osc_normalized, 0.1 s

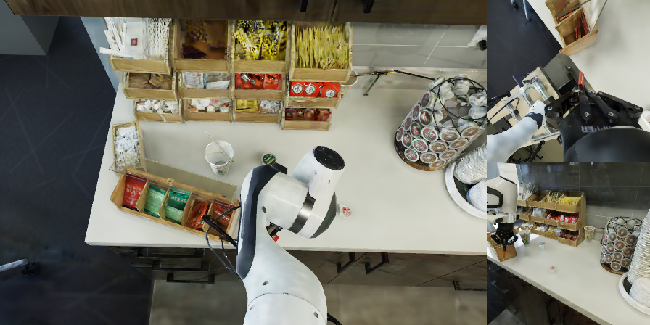R 414 71 141, -19 26 -95, 78 -55 -31, 3. Camera 126 120 1112, 45 4 -89, 10 -100 1

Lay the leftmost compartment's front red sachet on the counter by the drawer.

[0.068, -0.011, -0.018, 0.029, 0.056, -0.024, 1.00]
